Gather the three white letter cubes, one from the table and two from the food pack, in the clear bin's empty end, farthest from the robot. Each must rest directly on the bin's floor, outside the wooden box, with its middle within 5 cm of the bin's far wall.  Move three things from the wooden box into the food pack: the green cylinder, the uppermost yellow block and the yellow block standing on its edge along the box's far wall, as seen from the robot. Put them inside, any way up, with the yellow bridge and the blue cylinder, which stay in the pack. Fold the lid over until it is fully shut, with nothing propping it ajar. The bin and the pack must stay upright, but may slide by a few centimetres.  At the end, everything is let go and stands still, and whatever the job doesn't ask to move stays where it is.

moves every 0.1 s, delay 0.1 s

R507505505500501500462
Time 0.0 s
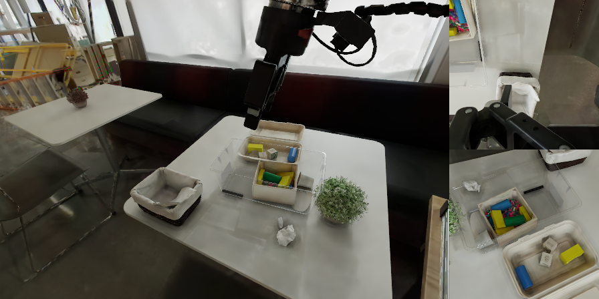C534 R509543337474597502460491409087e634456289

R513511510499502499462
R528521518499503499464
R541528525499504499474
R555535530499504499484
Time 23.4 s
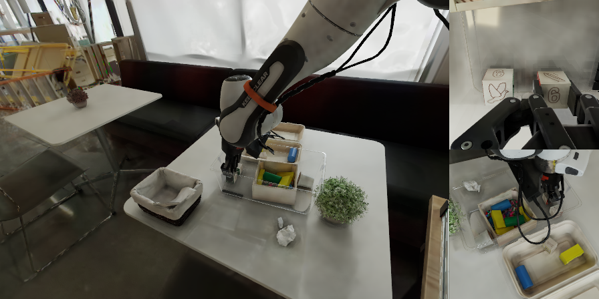C534 R496627396491600503459499409030e573490336

R503500508
R505499511
R507499513
R508500515
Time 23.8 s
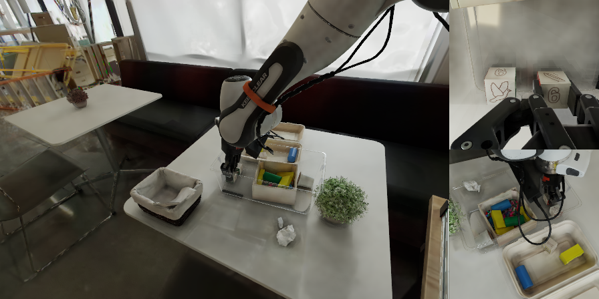C534 R496627397491600503459499409030e572490336

R508500514
R508500513
R508500509
R509500505
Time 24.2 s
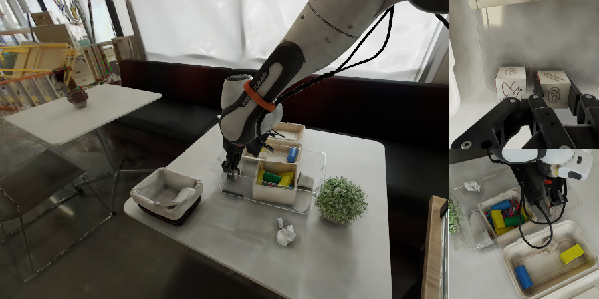C534 R497627400491599504457500410030e573491337

R508500504
R507500503
R507500503
R507500503
R507500503
R507500503
R506500501
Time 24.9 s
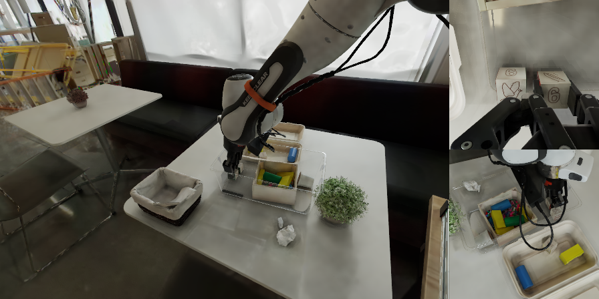C534 R498627401491600504458500409030e573491337

R504500500
R503500498
R502499498
R502499498
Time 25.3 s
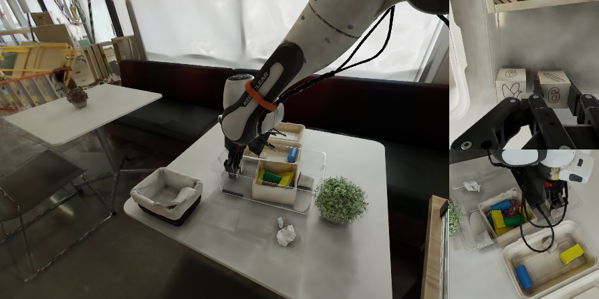C534 R499628402491600504459500409030e573491337

R502499498
R501499499
R501498499
hold
R500498499
R500498500
R500498500
R500498500
R500498500500500500514
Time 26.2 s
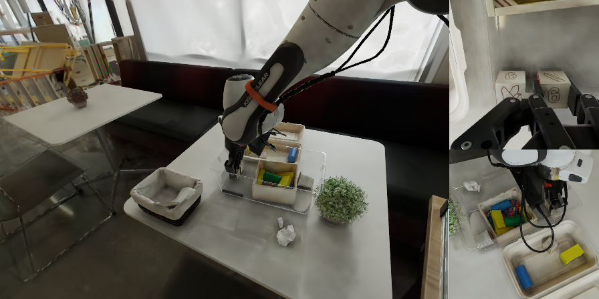C534 R499628401492600504459500409030e573491337

R500498500500500500508
R500499500500500500508
hold
hold
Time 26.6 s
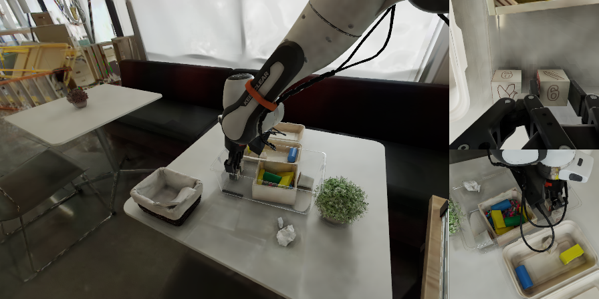C534 R499627401492600504459500409037e573490337

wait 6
R503490498
R505480496
R516467491499501500534
R526457487498502499534
R545458478497503498532
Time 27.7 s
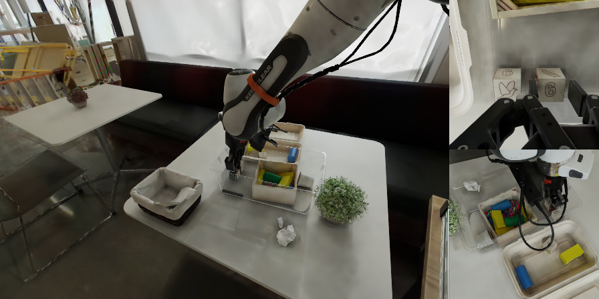C534 R500623401492600504459500409044e575487336

R560463471496504497523
R571472465495504497514
R576478463495504497500
R571484464495504498500
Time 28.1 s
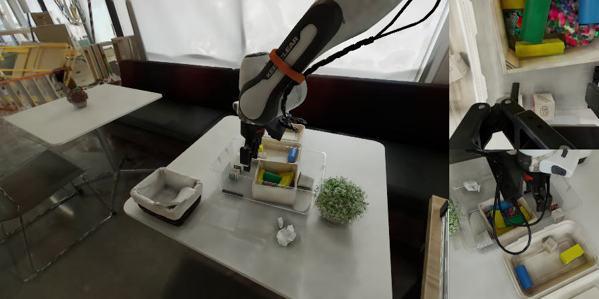C534 R516614394496600500456498410072e585475330

R566488466495503499500
R553494472496502499500
R543499478497501500500
R525506487
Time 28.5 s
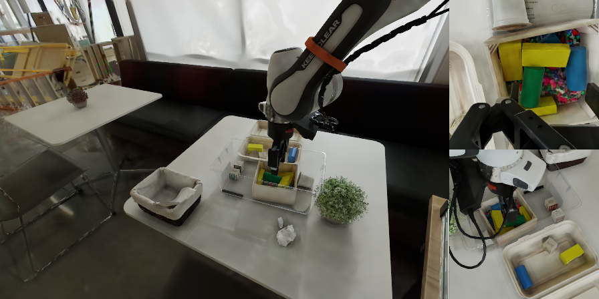C534 R536612384501600494452495412072e594467325

R512511494
R502511500501500503500
R496510504501500504500
R493507506501500504500
